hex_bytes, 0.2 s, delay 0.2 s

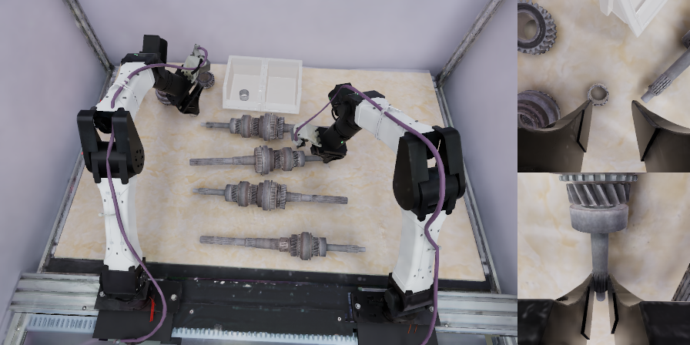R 195 812 473, -39 92 -1, -9 -2 100, 17. L -203 775 641, 51 79 33, 58 -4 -81, 53. Camera 840, 0 89 46, 100 0 0

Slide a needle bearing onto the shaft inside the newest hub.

7FD8077FF7FA8087FEFFF7D97F08217FF7FD7F76BB
